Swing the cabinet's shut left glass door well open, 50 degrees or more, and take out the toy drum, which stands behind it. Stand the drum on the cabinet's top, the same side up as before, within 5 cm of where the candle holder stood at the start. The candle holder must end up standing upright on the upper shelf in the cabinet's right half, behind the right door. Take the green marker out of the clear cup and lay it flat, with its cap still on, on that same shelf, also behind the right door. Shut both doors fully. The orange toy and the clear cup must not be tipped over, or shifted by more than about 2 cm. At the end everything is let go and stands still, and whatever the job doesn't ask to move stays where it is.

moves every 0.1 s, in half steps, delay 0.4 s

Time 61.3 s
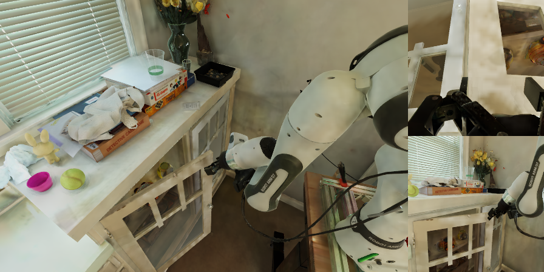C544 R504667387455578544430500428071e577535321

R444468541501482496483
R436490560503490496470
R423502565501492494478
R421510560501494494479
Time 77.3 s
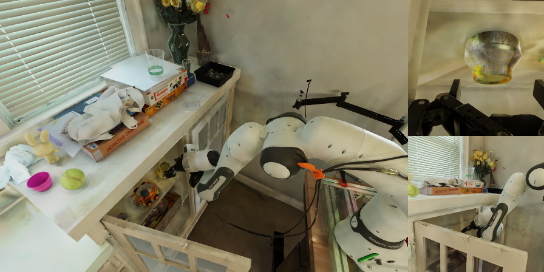C544 R450714418435566538450501414088e555603354

hold
R494504501500506500500
R487508504500512500500
R476514511502518502500
R466520514504522503500
R464520515506516503500
R460518515506510503500
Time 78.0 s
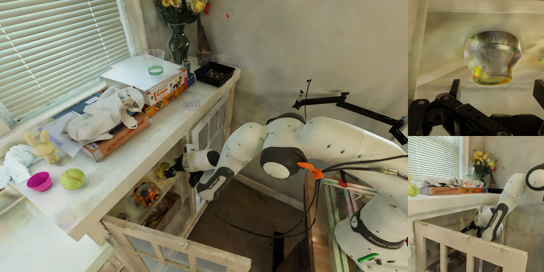C544 R450714419435566538450500414088e555604355

R466514516506506503500
R473512523504504503500
R480506517
R482504512
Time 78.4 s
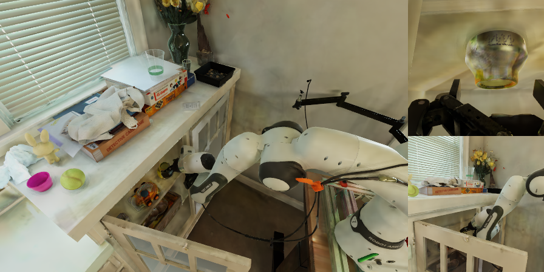C544 R446717420439566544441499419088e553610349

R489500509503502504460
R491500507504502503460
R495498505504502503460
R497498504502502502460
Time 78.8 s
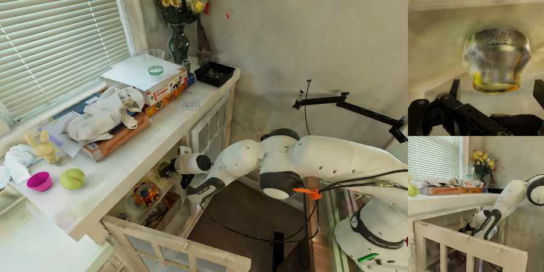C544 R443719422440566545440500420088e554616347

R498498502502502502460
R498498502502502500460
R498498502502502500460
R498498500502500500460
